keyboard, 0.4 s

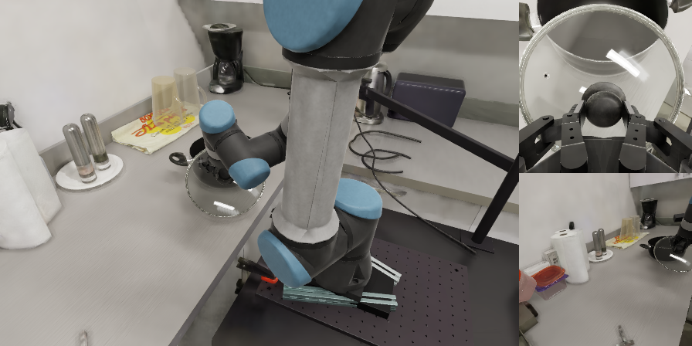R -100 532 753, -3 86 51, 99 -3 11, 42. Camera 675, 0 58 82, 100 0 0

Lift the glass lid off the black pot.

> f12 w1 x40
